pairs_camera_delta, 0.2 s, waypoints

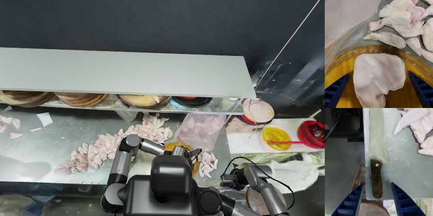R 431 476 1140, -20 53 83, 1 -84 54, 45. L 188 349 1249, 41 25 88, 40 82 -42, 100. Camera 1280, 2 -55 -84

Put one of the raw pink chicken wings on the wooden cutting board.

R: position x=+0 y=+0 z=+0 grip=+1 | L: position x=-2 y=-1 z=-3 rotation rx=+0.0 ry=+0.0 rz=+0.1 grip=+3
